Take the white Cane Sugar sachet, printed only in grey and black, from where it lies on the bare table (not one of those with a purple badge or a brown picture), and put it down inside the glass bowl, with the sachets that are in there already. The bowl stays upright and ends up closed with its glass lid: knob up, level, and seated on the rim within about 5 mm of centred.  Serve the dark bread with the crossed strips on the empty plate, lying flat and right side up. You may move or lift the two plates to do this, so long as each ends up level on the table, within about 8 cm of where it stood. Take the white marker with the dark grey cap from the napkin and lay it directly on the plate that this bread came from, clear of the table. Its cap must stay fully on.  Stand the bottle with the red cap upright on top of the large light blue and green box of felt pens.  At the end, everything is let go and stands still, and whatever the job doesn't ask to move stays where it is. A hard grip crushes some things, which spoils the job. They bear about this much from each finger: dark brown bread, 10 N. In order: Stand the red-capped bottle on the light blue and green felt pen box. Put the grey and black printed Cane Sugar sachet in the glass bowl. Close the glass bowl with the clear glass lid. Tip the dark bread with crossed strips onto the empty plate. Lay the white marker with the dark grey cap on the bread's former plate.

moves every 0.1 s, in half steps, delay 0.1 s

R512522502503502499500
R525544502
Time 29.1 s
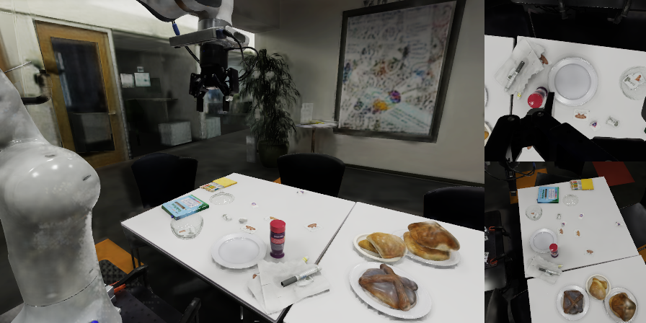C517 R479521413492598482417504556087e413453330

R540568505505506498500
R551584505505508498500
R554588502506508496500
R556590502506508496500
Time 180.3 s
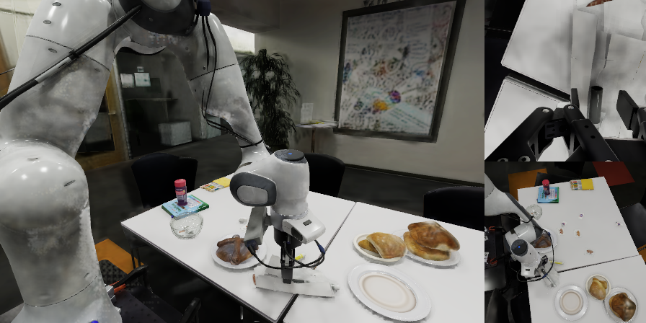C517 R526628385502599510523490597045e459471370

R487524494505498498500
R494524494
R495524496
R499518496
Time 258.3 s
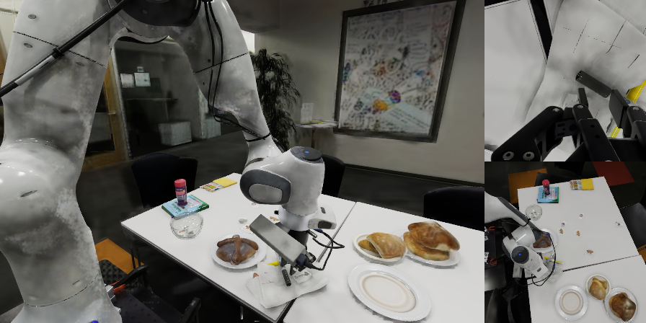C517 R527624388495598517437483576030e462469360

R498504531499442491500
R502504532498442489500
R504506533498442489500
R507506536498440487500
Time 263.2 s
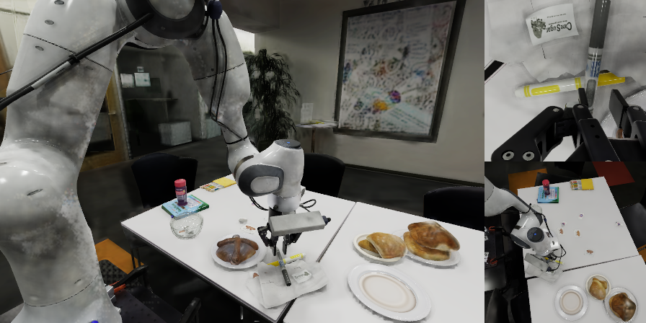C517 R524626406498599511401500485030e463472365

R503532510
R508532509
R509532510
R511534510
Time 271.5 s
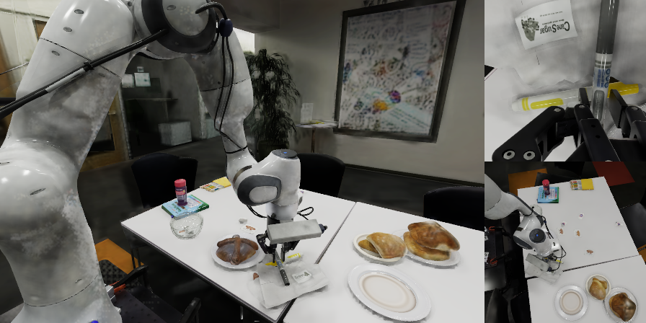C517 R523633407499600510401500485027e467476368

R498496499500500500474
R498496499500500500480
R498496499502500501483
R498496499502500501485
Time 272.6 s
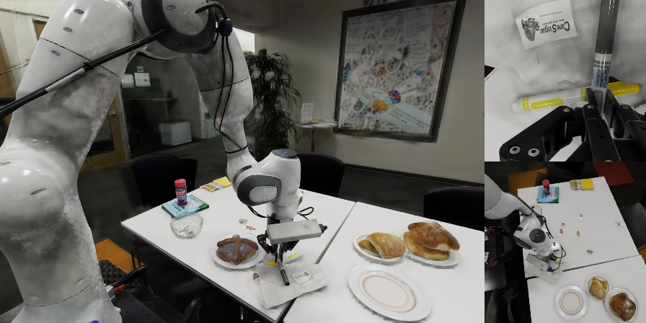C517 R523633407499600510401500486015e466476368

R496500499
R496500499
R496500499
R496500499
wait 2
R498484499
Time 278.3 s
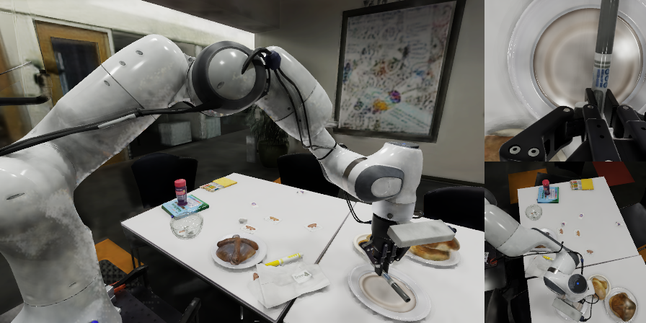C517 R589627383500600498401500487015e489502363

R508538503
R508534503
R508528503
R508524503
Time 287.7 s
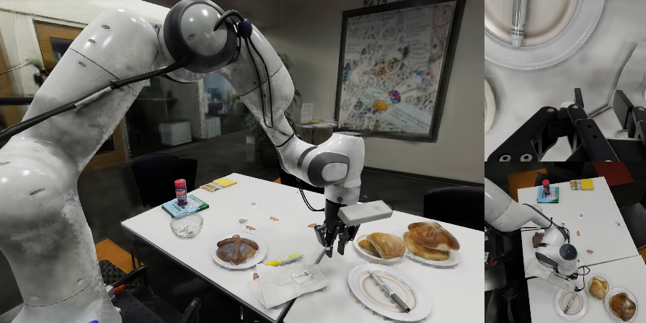C517 R562623399499600496404498471038e475485369

R413492525492490491500
R413494525492492491500
R413496527494494492500
R414498528494494492500
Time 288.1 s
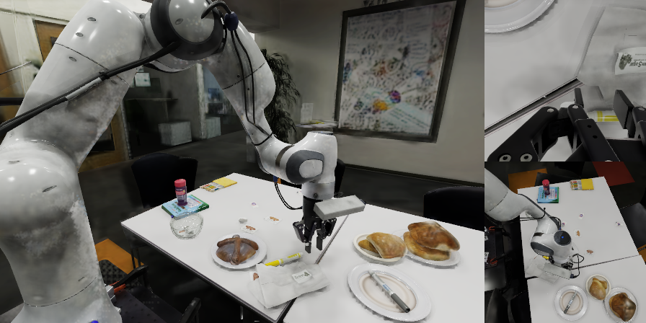C517 R548623405499600494406497466038e469480372

R421500526496496492500
R431500523497498490500
R446500517499500491500
R458498513499502491500
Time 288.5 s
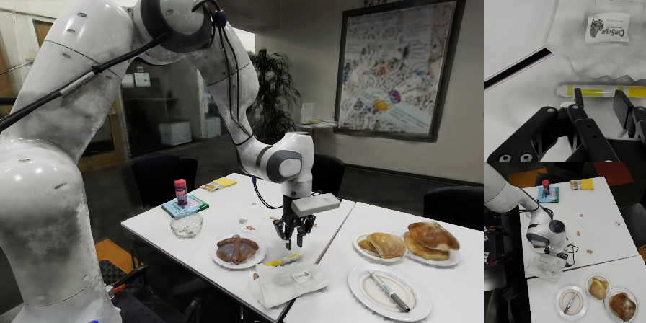C517 R535624410499600492407497464038e463477374

R469496511499502491500
R484494505499502491500
R488494504499502491500
R492496504499500491500
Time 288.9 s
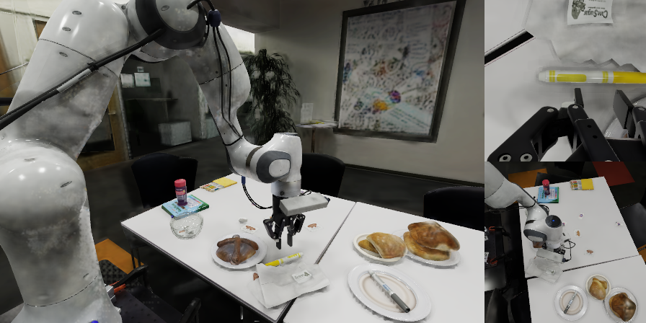C517 R529625412500600492407497464038e461475375

R492496504498500493500
R492496506498500493500
R491496508500502494500
R491496508501502492500
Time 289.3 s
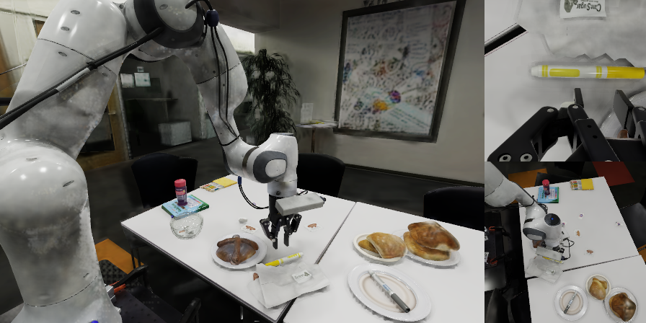C517 R526625413500600491407497464038e460475375

R494496506501502492500
R499496504501500492500
R503494503501500492500
R508494501501500492500
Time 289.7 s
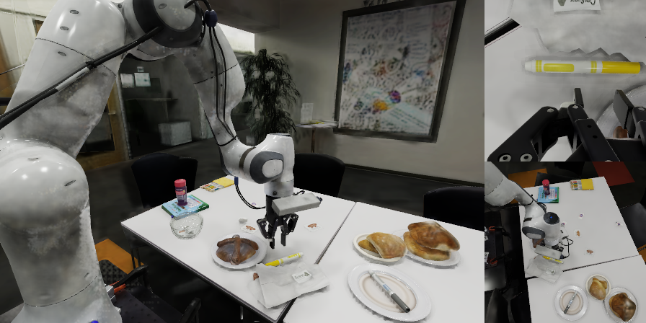C517 R524625414500600492407497464038e459474376

R508494501500502494500
R508494501500502494500
R508494501500500494500
R504496499
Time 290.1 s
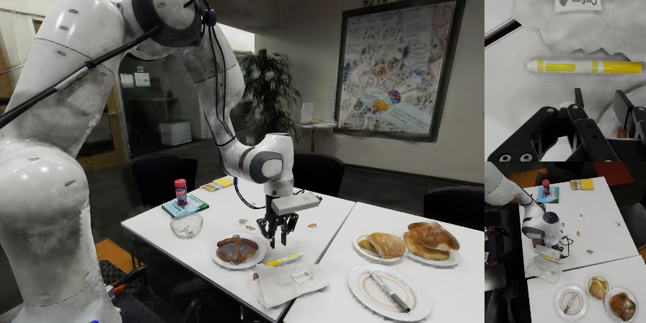C517 R525625414502600492407499464038e459474375

hold
hold
hold
hold
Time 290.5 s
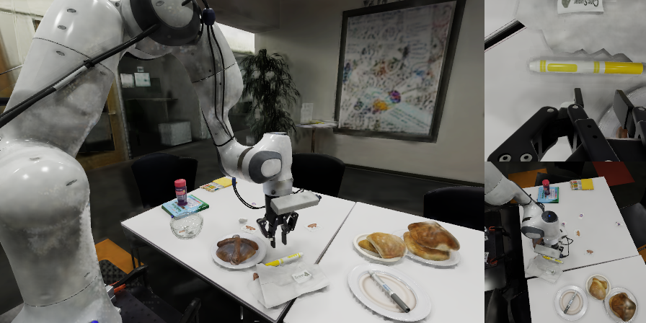C517 R525625414503600492407500464038e458474375

hold
R502520501
R501540503
R503556503
R502568505
R505566504
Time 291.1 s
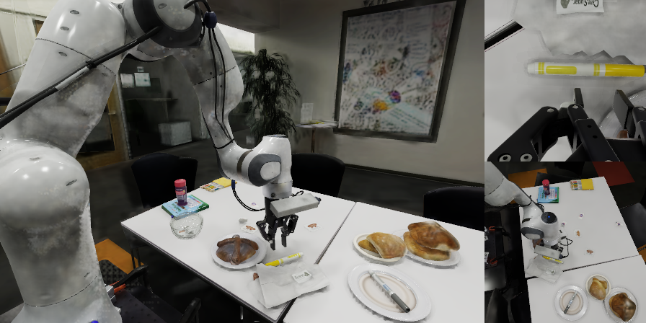C517 R525627413504600492407501464038e459475376

R509558505
R514542503499496502500
R519530500501492503500
R523522495501490503500
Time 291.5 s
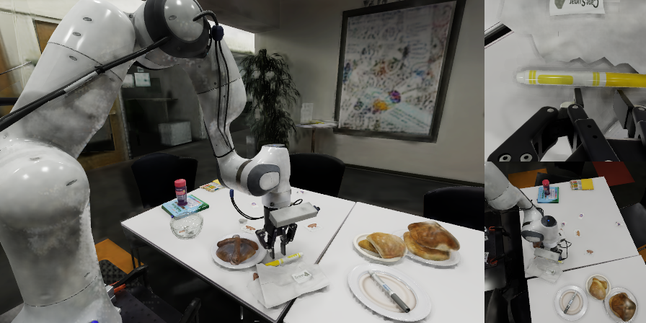C517 R524633412504600491407500463038e461478379

R527516490501486503500
R523516493501488503500
R522516493501488503500
R519516494501486503500
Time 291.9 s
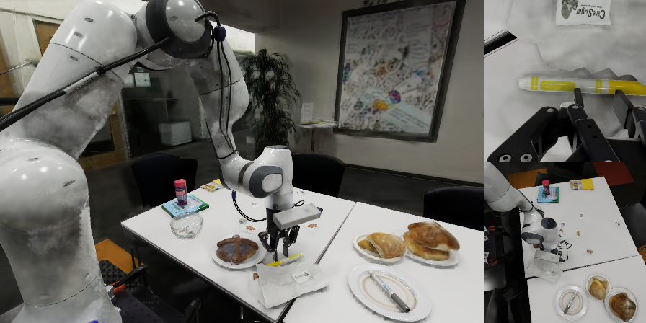C517 R526634410504599491408500460038e462479378

R516516495501486503500
R517516493501486503500
R518518491501486503500
R516518491503488503500
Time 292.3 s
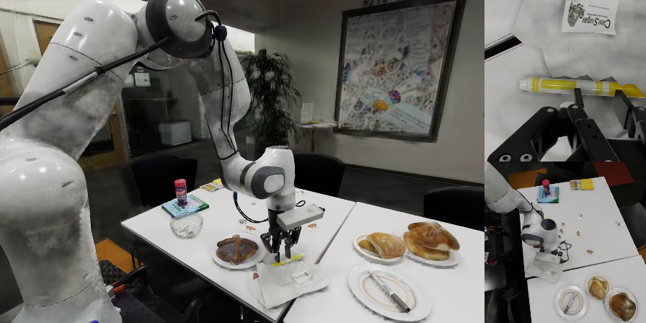C517 R527634408505599491410500456038e463479377

R512518496503490503500
R509518499503494503500
R506518502501494503500
R505518504
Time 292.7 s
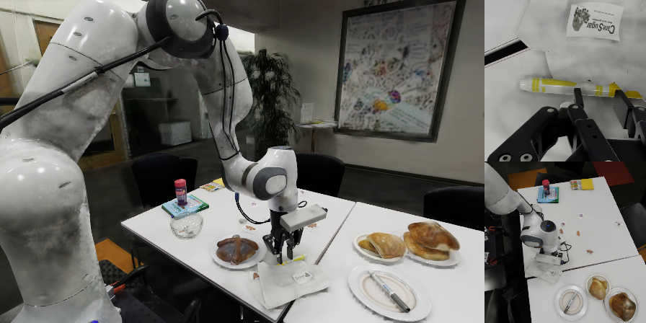C517 R529634407505599491411500454038e464479376

R505518504
R505518504
R505518504
R506516502
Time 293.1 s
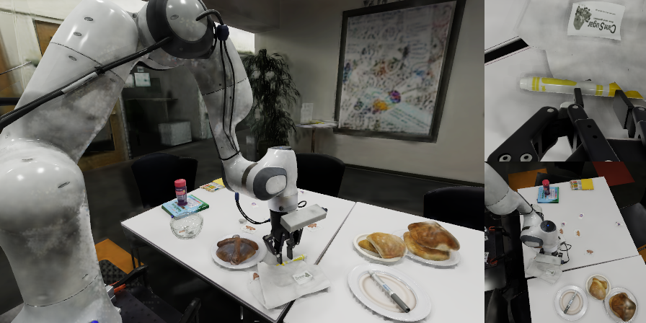C517 R529634407505600492412500452038e464479376

R506516502
R506516502
R506516502
R506516502
R502508501
R500498500
R497492503503500503500
R494486506505502504500
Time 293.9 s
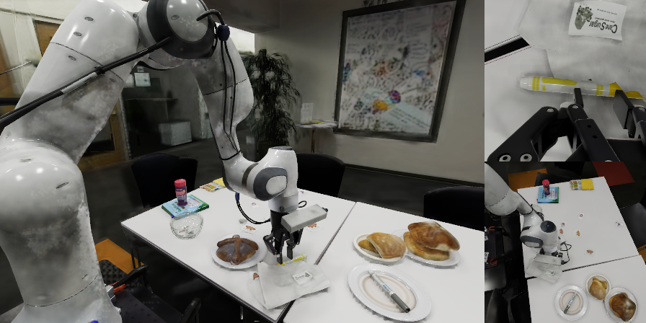C517 R529634407505600492413500451038e465479376

R489488515511504506500
R484490522514504509500
R484490522514504509500
R489496515511504506500
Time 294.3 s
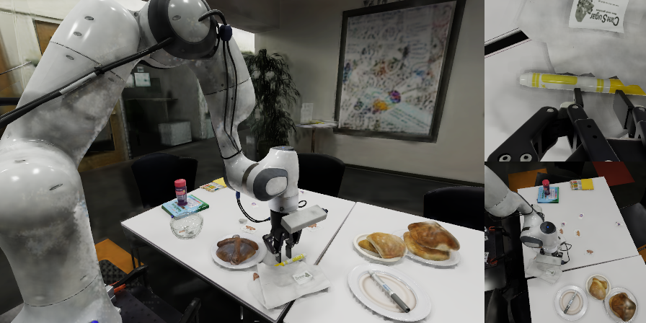C517 R528634409502600496412500452038e466479374

R492500510507504504500
R495504509506502502500
R496510507
R496516505
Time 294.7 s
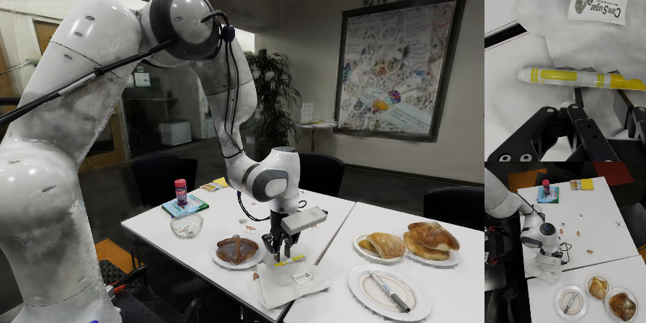C517 R527634410501600498412500452038e467479372

R496516505
R496510505
R498504506
R500500506
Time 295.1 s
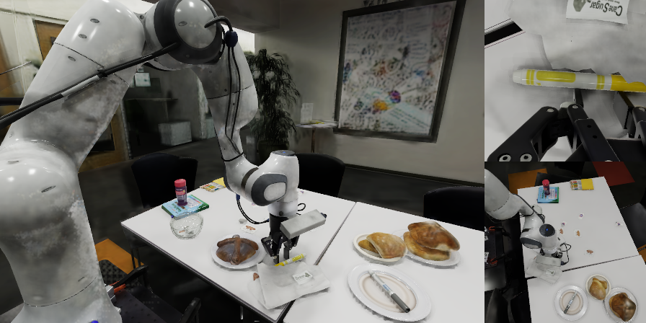C517 R526637410501600499412500452038e468480373

R500496506
R502496507
R501496504
R501496503
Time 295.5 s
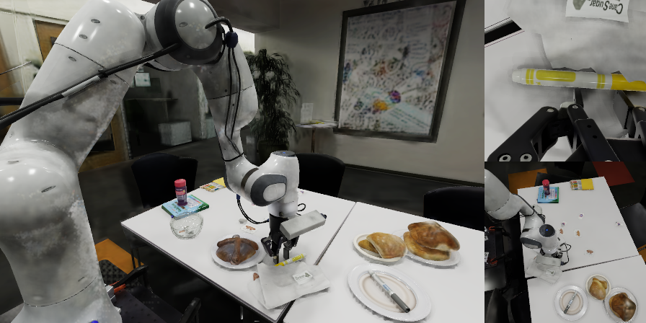C517 R526637411500600500412500452038e468481373

hold
R501498496
R503498491499496502500
R506498487
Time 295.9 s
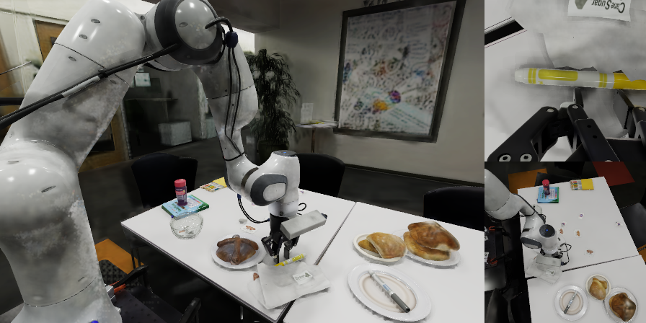C517 R527637411500600500412500453038e468481373

R508498484499494502500
R508498484497494501500
R506500483497492501500
R506500483497492501500
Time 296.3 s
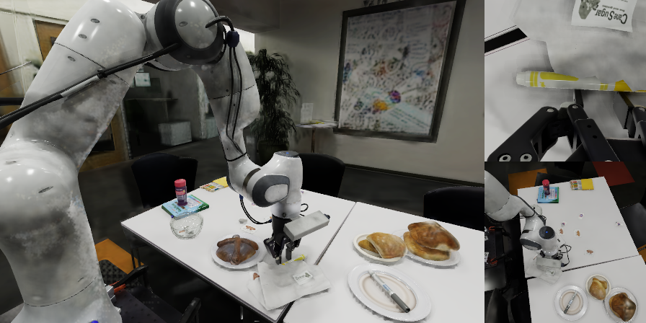C517 R528637409500600500413501450038e469481372

R504500482497492501500
R503500484497494501500
R499500489
R498500493
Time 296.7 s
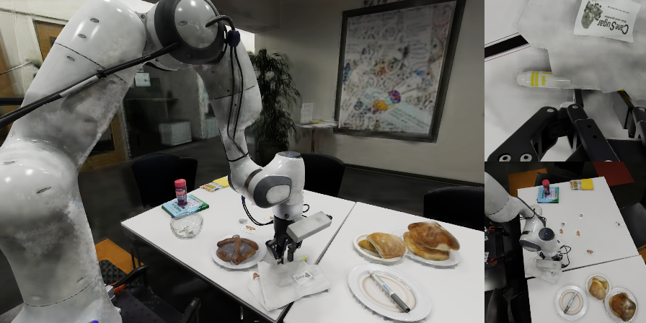C517 R529637407500600501414501448038e470481371

R498500495
R498500495
R498500495
R498500495
R498500495
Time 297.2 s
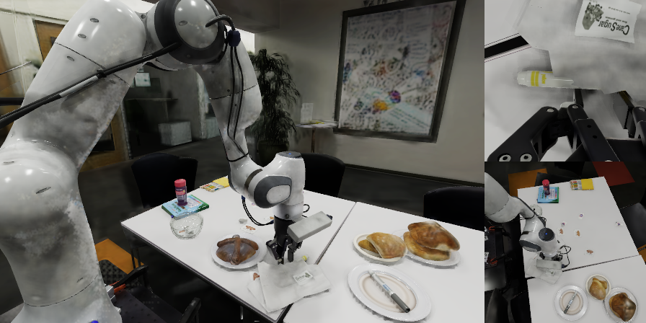C517 R529637407500600500415501447038e470481371

R498500495
R497500497
hold
hold
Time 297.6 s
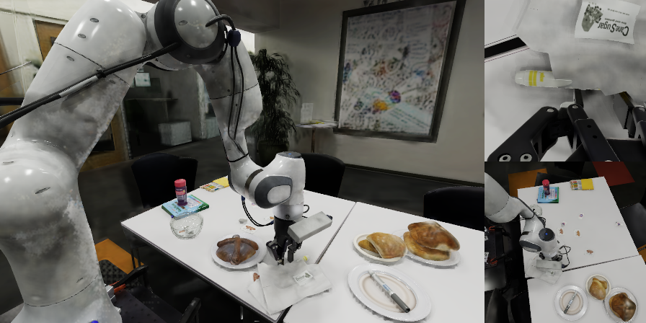C517 R529637406500600500416500446038e470481371

hold
hold
hold
hold
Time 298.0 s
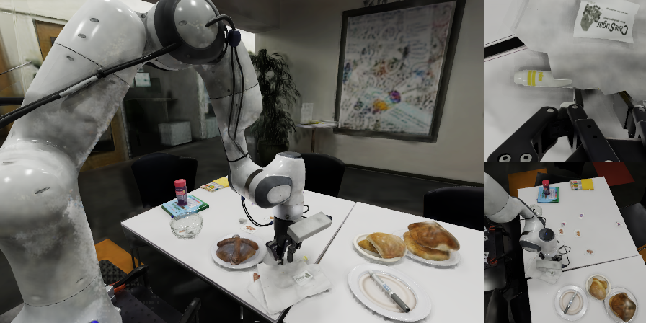C517 R529637406500600499415500447038e470481371

hold
R497496509
R492494518
R490484522
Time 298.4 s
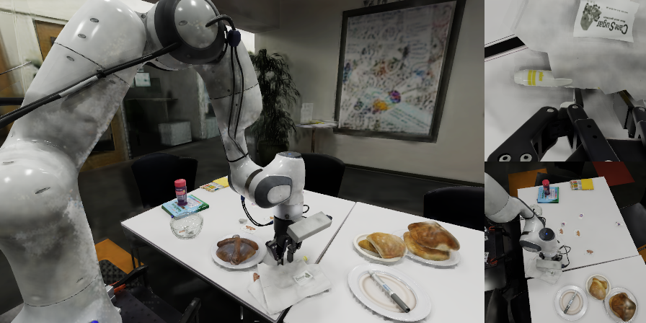C517 R529637407500600500415500447038e470481371

R488472521
R490444516
R492418512
R492392506501500498540
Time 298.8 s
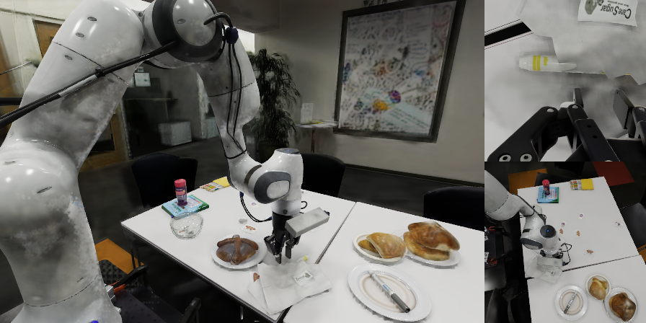C517 R528634410499600500415499447038e468479371

R491376501501500498540
R484356497500500500540
R481344494498500499536
R479360493498500499527
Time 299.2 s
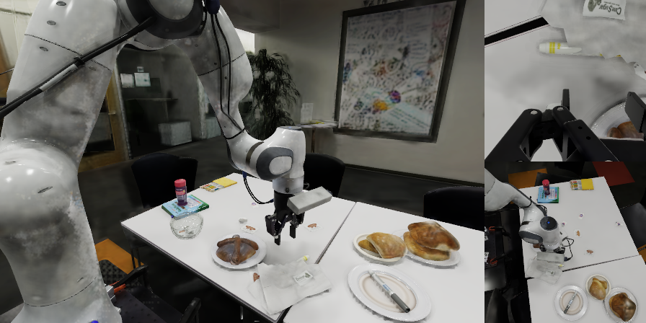C517 R529617412499600500415499447065e460471366

R479380493501500498517
R478428490501498498508
R480466491
R482492492
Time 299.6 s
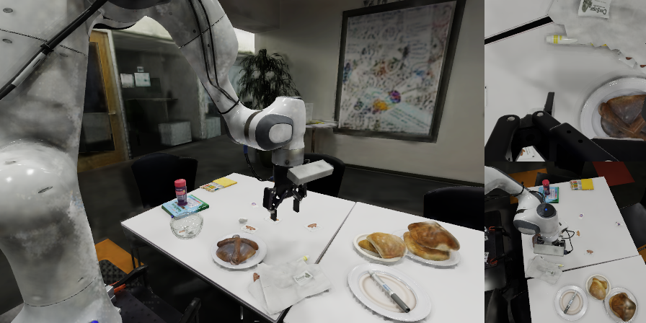C517 R529599412500600500415500447087e451463360

R485504493
R489504496
R492502497
R494500500
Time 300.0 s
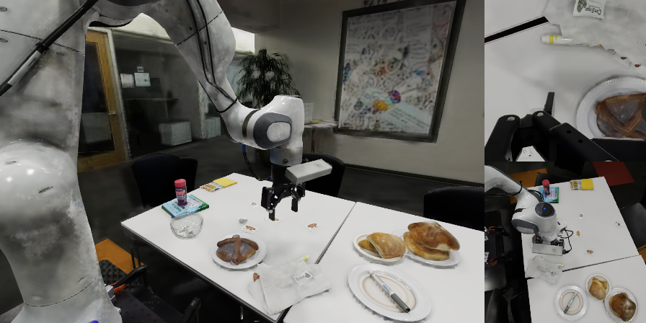C517 R527599411499600499415499447087e450462360

hold
hold
hold
hold
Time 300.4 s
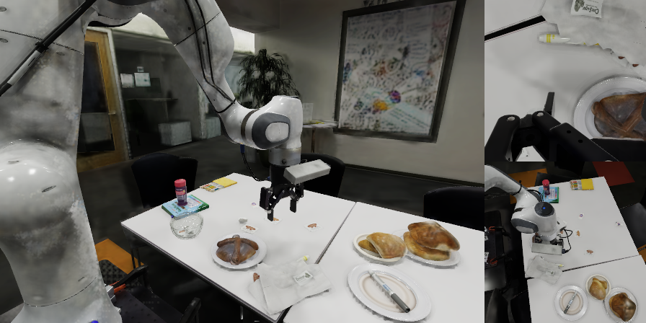C517 R526599411499600499415499447087e449462360

hold
hold
hold
hold
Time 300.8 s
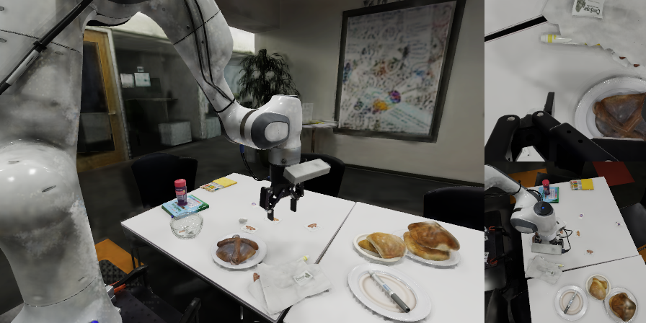C517 R527599411500600499415500447087e449462359

hold
hold
hold
hold
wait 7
